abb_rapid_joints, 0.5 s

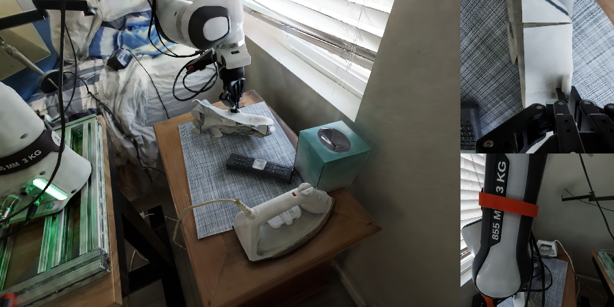R joints 10 33 1 -130 -10 158 71, 490 90 71, -7 -6 -100, 77 63 -9, 9. Camera 278 -496 545, 19 65 -73, 90 -41 -13
MoveAbsJ [9.9,33.4,0.6,-129.6,-9.6,158.2,71.1], vmax, fine, tool0;
g_MoveTo 9.1;

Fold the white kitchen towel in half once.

MoveAbsJ [11.0,38.6,1.7,-120.2,-8.2,153.0,73.3], vmax, fine, tool0;
g_MoveTo 0.0;
